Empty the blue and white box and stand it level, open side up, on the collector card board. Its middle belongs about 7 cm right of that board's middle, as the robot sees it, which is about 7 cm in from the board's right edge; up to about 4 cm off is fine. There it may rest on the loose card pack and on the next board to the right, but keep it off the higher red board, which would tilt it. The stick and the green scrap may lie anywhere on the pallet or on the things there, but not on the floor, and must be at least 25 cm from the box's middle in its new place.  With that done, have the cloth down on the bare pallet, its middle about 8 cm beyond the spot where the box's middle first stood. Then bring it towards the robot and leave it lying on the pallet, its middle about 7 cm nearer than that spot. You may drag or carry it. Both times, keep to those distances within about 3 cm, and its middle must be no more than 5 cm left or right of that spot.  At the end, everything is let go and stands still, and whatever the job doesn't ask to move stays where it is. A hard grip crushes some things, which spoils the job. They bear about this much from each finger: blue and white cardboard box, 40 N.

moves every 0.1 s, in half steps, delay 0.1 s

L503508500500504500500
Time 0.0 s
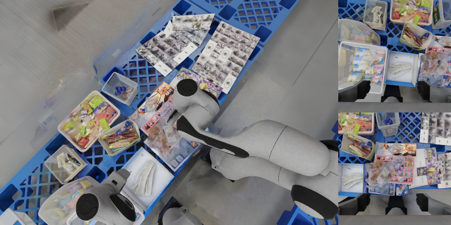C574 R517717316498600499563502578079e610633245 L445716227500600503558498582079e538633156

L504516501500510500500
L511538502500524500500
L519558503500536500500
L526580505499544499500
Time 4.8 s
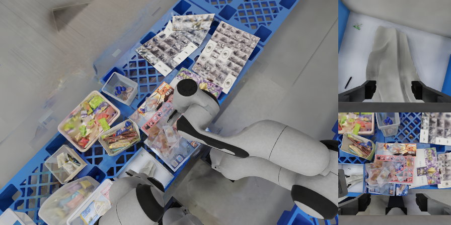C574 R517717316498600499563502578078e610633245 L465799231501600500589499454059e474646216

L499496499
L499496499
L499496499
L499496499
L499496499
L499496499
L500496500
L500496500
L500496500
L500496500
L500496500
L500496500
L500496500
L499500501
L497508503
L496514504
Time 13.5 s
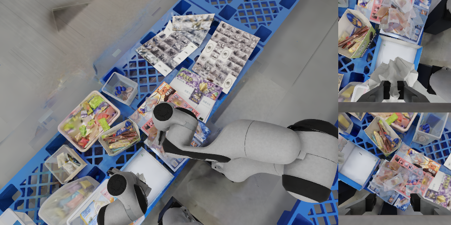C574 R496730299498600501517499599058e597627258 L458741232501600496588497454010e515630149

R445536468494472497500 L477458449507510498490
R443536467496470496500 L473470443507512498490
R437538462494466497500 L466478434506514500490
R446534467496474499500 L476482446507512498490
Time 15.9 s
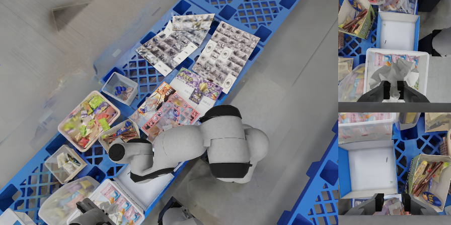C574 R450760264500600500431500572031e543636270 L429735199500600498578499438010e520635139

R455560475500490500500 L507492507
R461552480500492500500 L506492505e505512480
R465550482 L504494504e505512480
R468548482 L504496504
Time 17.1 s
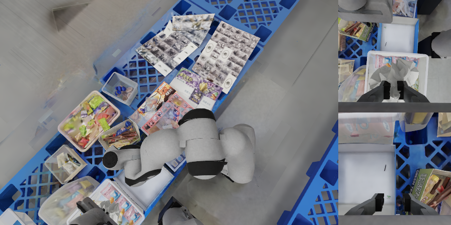C574 R441774257500600499426501567031e529646271 L430734200501600501578500438010e520637136

R487520499 L500504497
R489518500 L500504497
R489516500 L500504497
R490516502
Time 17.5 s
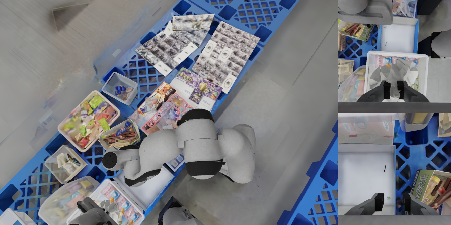C574 R441775257500600499426501567031e528647271 L430734200501600501578500438010e520637136

R492514500
R493512499
R496506499
hold
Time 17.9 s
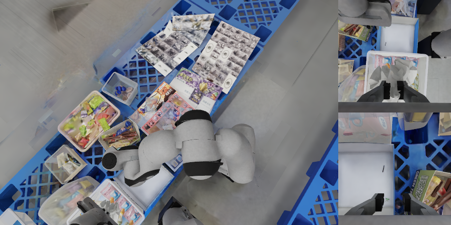C574 R440777257500600500426500567031e526648270 L430734200501600500578500438010e520637136

hold
R501496501
R503496500
R504496501
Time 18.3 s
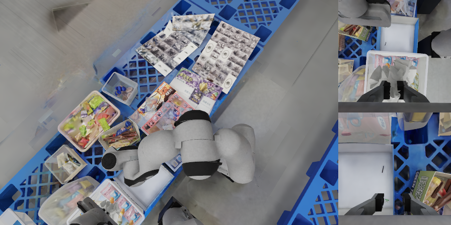C574 R439777257500600500426500568031e526649270 L430734200500600500578500438010e520637136

R504496501
R504496501
R504496501
R504496501
R504496501
R504496501
R504496501
R504496501
R504496501
R504496501
R504498501
R504498501
R504500501
R504500501
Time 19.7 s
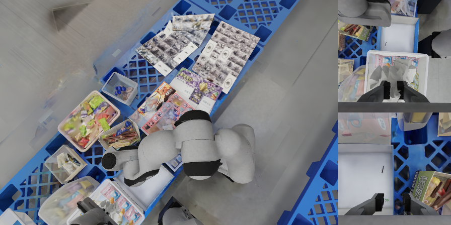C574 R439777257500600500426500568031e526649270 L430734200500600500578500438010e520637136

hold
hold
hold
hold
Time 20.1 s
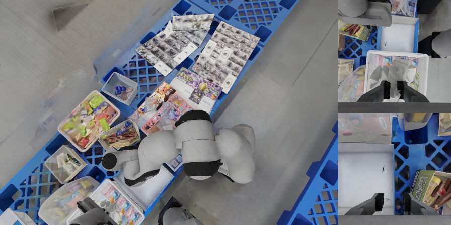C574 R440777257500600500426500567031e526649270 L430734200500600500578500438010e520637136

R499510499
R499522499
R497550494500498500500
R494572489500496500500
R490574488
R487580488
R482574487
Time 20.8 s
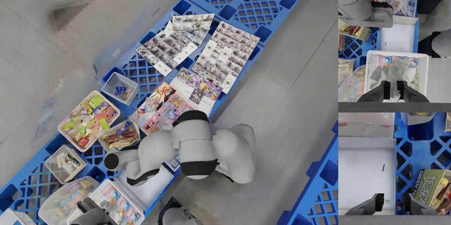C574 R441782257501600500425501566032e524651271 L430734200500600500578500438010e520637136

R478566488
R474554490
R473548491
R473544491
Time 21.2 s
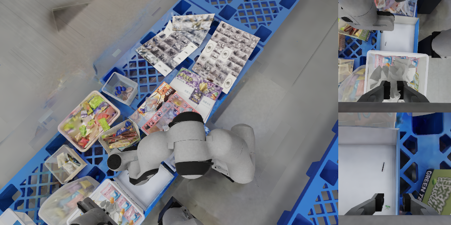C574 R442789256502600500425501566032e521654271 L430734200500600500578500438010e520637136

R474542493
R476544491
R476542491
R476540491
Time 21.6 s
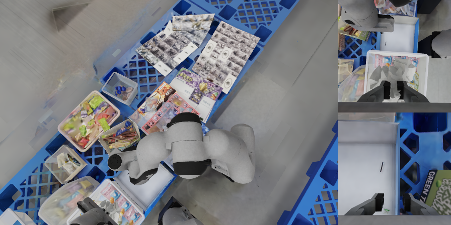C574 R442792256502600500425501566032e519657271 L430735200500600500578500438010e520637137

R476540491
R476534491
R476530491
R477526493500500503495
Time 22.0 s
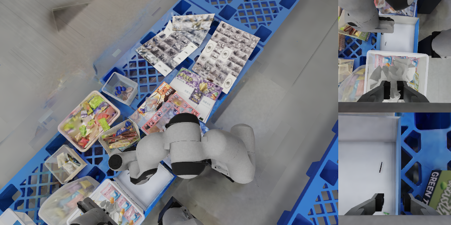C574 R442795256502600500425501566032e518658270 L430735200500600500578500438010e520637137

R476522494500500503495
R478520494500500503495
R486516495500500500493
R491510498500500500493
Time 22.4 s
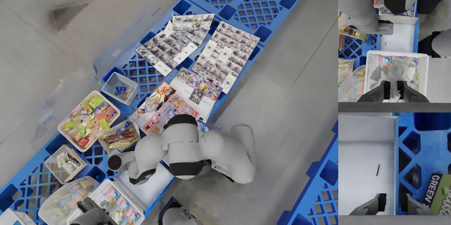C574 R440796255501600500425501566024e516660270 L430735200500600500578500438010e520637137

R497502500500500500493
R501498501500498500495
R503498503500498500494
R503498503500498500496
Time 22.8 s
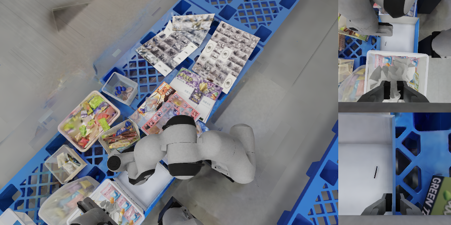C574 R438798255500600500425500566004e515662270 L430735200500600500578500438010e520636137

R503498503
R503498503
R503498503500498500506
R503498503
R503498503
R503498503
R503498503
R504498501
R504498501
R504498501
R504498501
R504498501
R503498500
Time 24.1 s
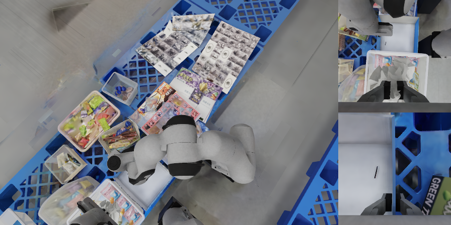C574 R439798255500600500424500566004e515662270 L430734200500600500578500438009e520636137

R503498500
R503498500
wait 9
R500490500
R501482501
R509462511500502500500
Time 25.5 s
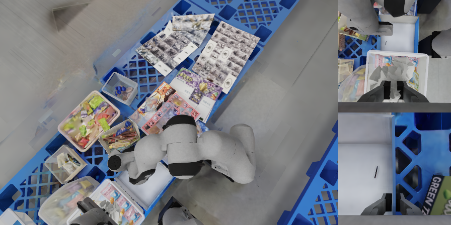C574 R439798255500600500424500565004e516661270 L430734200500600500578500438009e520636137

R518444519500504500500
R524418524
R527398524499504499500
R523376513
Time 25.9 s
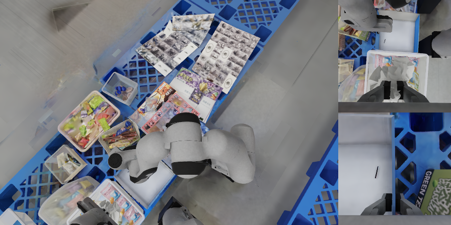C574 R441792259499600501425499566004e519656271 L430734200500600500578500438009e520636137

R517362502
R511358494
R509360490
R508388488
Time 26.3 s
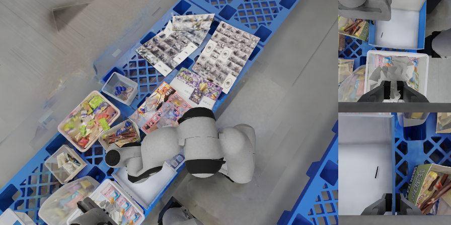C574 R442773261499600501425498566004e530646272 L430734200500600500578500438009e520636137

R507416490
R507454490496504496500
R504480490496504496500
R502494489496502496500
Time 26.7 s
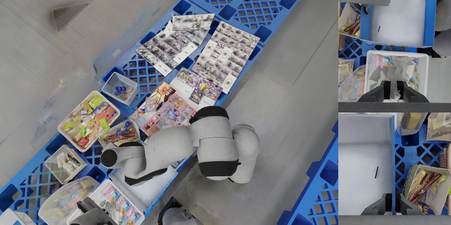C574 R443761261498600502425497566004e537640271 L430734200500600500578500438009e520636137

R501498487496502496500
R498496487496502496500
R497494489494502497500
R495494490494502497500
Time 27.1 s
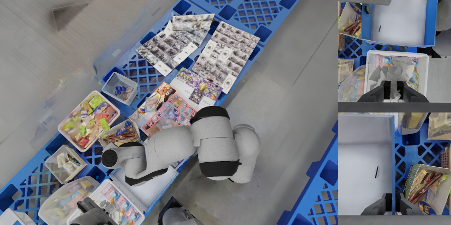C574 R444761261499600502425498567004e538639271 L430734200500600500578500438009e520636137

R494494495
R493494499
R493494499
R493496499
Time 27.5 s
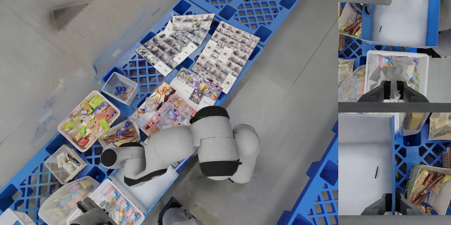C574 R444760260500600500426500567004e538639271 L430734200500600500578500438009e520636137

hold
hold
hold
R500504500
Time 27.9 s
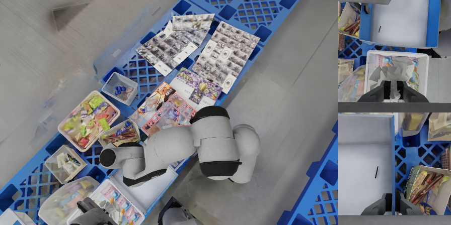C574 R443760260500600500426500567004e538639271 L430734200500600500578500438009e520636137

R500504500
R500504500
R500504500
R500504500
R500504500
R500504500
R500504500
R500504500
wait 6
R506498514501506501500
R515496528501510501500
R531494552501520501500
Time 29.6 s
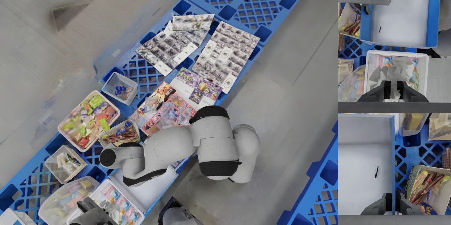C574 R443760260501600500426501567004e538639271 L430734200500600500578500438009e520636137

R544490573503526503500
R556486584503532503500
R565478586504534504500
R569472585506536503500
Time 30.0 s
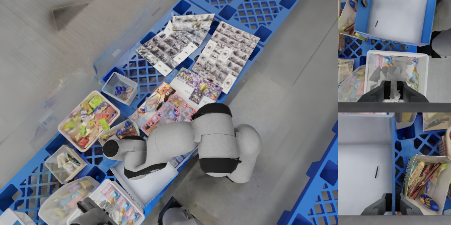C574 R446761270501600499433502574004e539639273 L430734200500600500578500438009e520636137

R572470582507536504500
R559472560504528504500
R559474560504528504500
R559476563504530504500
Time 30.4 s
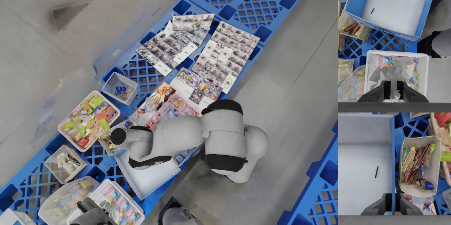C574 R453759282502600501444500583004e545636275 L430734200500600500578500438009e520636137

R563476574504534504500
R555478561504530504500
R557478563504530504500
R558476564506532505500
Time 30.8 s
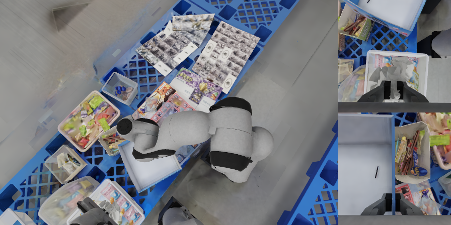C574 R460758293502600501455500589004e549634276 L430734200500600500578500438009e520636137

R563476571506534505500
R555478556504528504500
R558476558504528504500
R558476561504530504500
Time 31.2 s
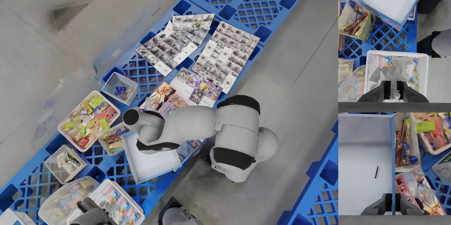C574 R465757302501600502466498594004e552632277 L430734200500600500578500438009e520636137

R564474569506534505500
R555476556506528505500
R558476556507530504500
R560474555509530502500
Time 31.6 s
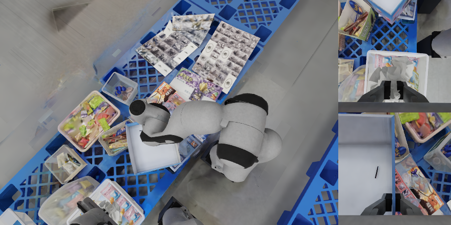C574 R472755314501600503479497598004e557631278 L430734200500600500578500438009e520636137

R565472565510532501500
R559474554510526501500
R562472557511526500500
R566472558511528500500
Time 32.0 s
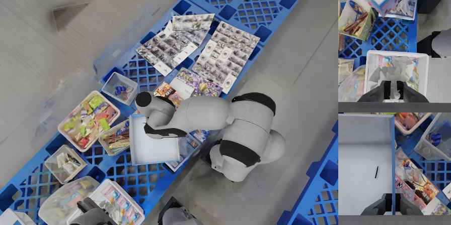C574 R478753323501600505492495600004e560630279 L430734200500600500578500438009e520636137

R572470563513530498500
R563472550513524498500
R566470552513526498500
R569468552514526497500
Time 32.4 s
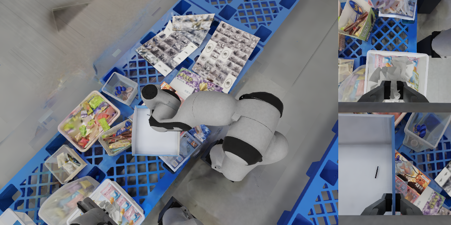C574 R485751333502600509504491600004e563629279 L430734200500600500578500438009e520636137

R573466559515530495500
R564470545514524497500
R564468548513526498500
R567468551514526497500
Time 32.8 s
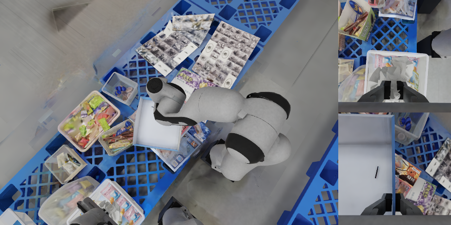C574 R492749342505599513514487598004e566628280 L430734200500600500578500438009e520636137

R575466558515530495500
R564470545514524497500
R562468548514526497500
R563466552514526497500
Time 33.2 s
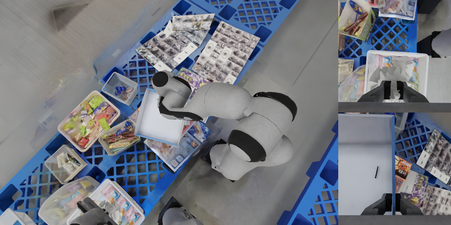C574 R501746352509598517527481595004e569628280 L430734200500600500578500438009e520636137

R568464559515530495500
R556468551514524497500
R556466554514524497500
R558466558515526495500
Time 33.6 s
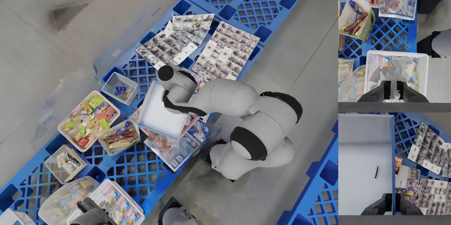C574 R509743360512597520537477590004e571628280 L430734200500600500578500438009e520636137

R564464567517528494500
R553468554515524495500
R555468556517522494500
R558470558518522492500
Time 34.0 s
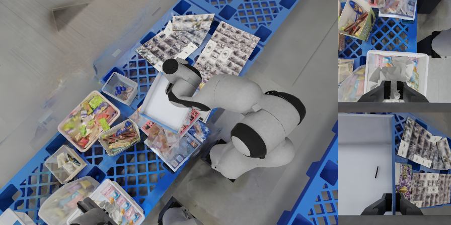C574 R517740369516596523546472584004e573628281 L430734200500600500578500438009e520636137

R564468567519524491500
R552474556517520491500
R554474560518518489500
R557478563521518486500
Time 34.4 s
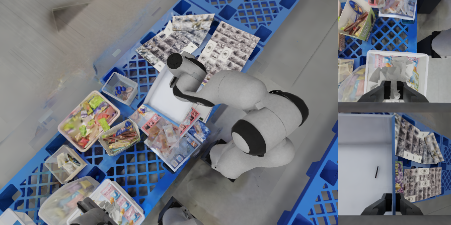C574 R525737377522594528552465578004e574628282 L430734200500600500578500438009e520636137

R563480571523520486500
R551486560519516488500
R552488564521514486500
R554486568522514482500
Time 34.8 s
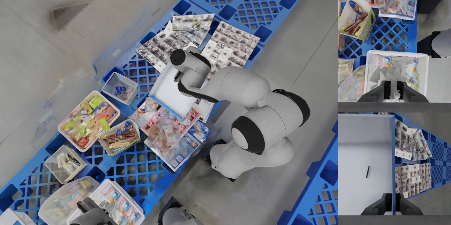C574 R534734386529590533555456571004e574628284 L430734200500600500578500438009e520636137

R560484577526514480500
R550488564522512482500
R551488566523512483500
R554488568526512480500
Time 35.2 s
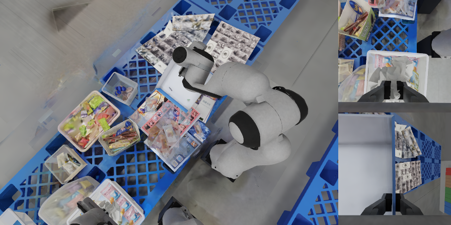C574 R542732394538584539554445564004e573629286 L430734200500600500578500438009e520636137

R563484577529512478500
R550488564525510482500
R552488567525508482500
R554486571526508480500
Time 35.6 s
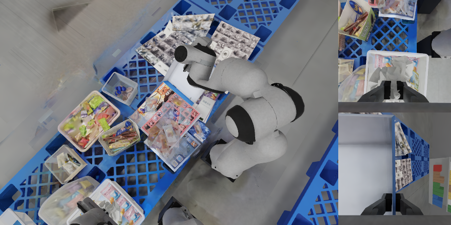C574 R551730403548575546551434555004e572630290 L430734200500600500578500438009e520636137

R561484578529508478500
R548488563525508482500
R550490567525506482500
R553490570527506479500
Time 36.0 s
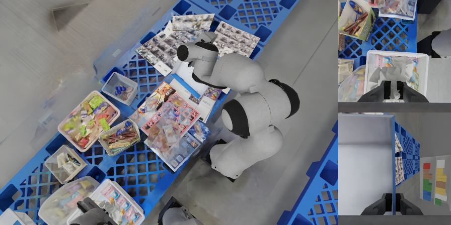C574 R559729411556566551546425547004e570632294 L430734200500600500578500438009e520636137

R560488577530506476500
R565490584533506473500
R565492586534504472500
R560494582533502473500
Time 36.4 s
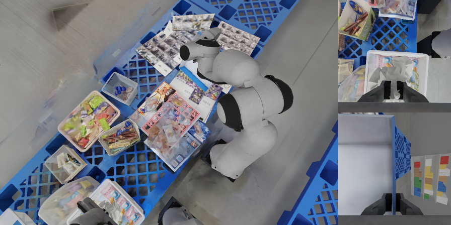C574 R569727420564552556537415537004e567634300 L430734200500600500578500438009e520636137

R559496584533502473500
R559496584534500472500
R552496577531498475500
R553498578533498473500
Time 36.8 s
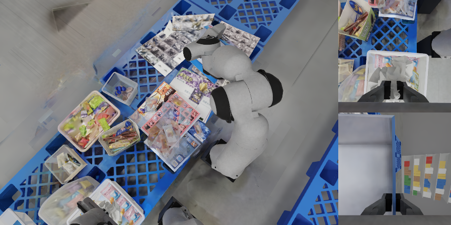C574 R579727430572535560525406525004e563639307 L430734200500600500578500438009e520636137

R556498581535498470500
R547496573533496473500
R541500570535496470500
R535502565537494466500
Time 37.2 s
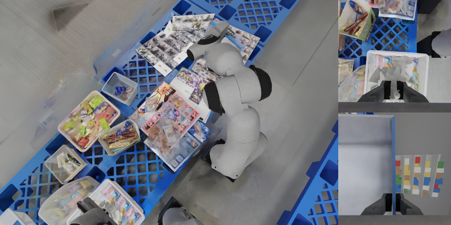C574 R587728439576517563511401513004e559646315 L430734200500600500578500438009e520636137

R519504550541494461500
R506508538543494458500
R490512523545492457500
R477512514545490457500
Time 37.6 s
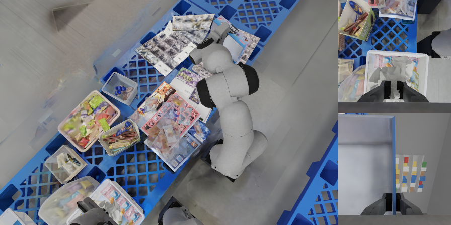C574 R593730444577496563495400500004e555654321 L430734200500600500578500438009e520636137

R463514504545488457500
R457516499543488458500
R462508503534488466500
R463506504528488472500
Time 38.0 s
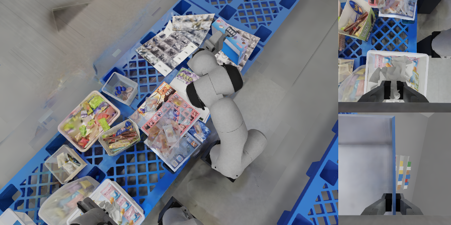C574 R590735442573467559473406481004e546667327 L430734200500600500578500438009e520636137

R469500504526488478500
R472494501525490482500
R473494500522490485500
R475494501521490486500
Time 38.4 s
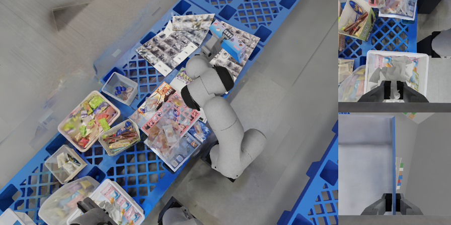C574 R587738440568455557463411474004e542674329 L430734200500600500578500438009e520636137

R477492501519492491500
R477492501519492491500
R476492500519492491500
R476494500519492491500
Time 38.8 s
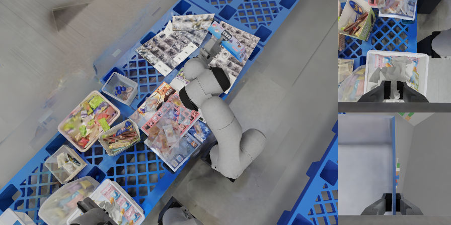C574 R586740439565448556458414469004e540678329 L430734200500600500578500438009e520636137

R479492502517492494500
R482490505513492495500
R485486508511492497500
R488482508511492500500
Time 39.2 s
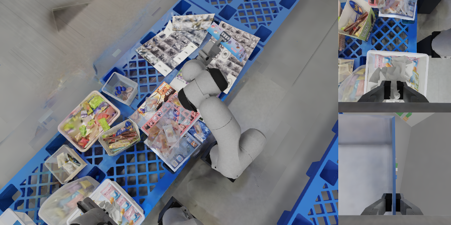C574 R584741438563444554455417467004e538682330 L430734200500600500578500438009e520636137

R488480508511492500500
R488480508511492500500
R489484506510492498500
R492492503507494498500
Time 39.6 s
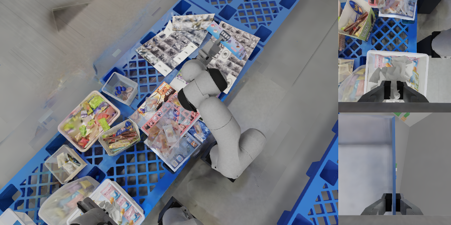C574 R584739439562443554456418464004e538682330 L430734200500600500578500438009e520636137

R496500499
hold
hold
hold
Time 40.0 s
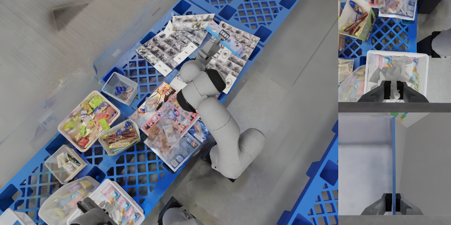C574 R582739439560441554456419461004e537683329 L430734200500600500578500438009e520636137

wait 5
R501492499495502506500
R500486497492500509500
R501468493481500521500
R502452486472500531500
R503440476462500538500
